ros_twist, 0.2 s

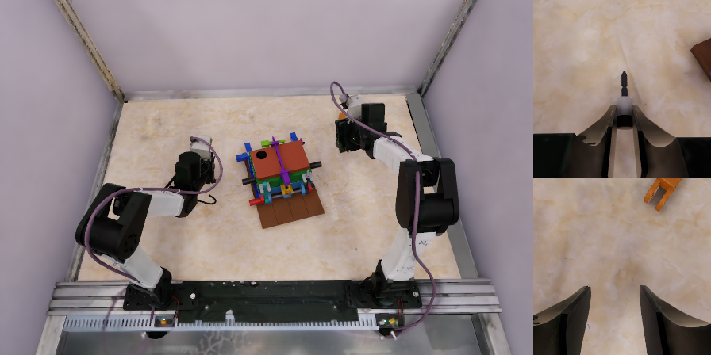R 468 -247 79, 70 25 -67, 33 -94 -2, 45. L 402 192 54, 90 -16 -42, -17 -99 0, 15. Camera -159 -17 945, 49 3 -87, 0 -100 -3

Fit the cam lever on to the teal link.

right_twist: {linear: {x: 0.143, y: -0.011, z: -0.038}, angular: {x: 0.02, y: -0.02, z: -0.66}}
right_gripper: {position: 0.046}
left_twist: {linear: {x: 0.000, y: 0.000, z: 0.000}, angular: {x: 0.00, y: 0.00, z: 0.00}}
left_gripper: {position: 0.000}
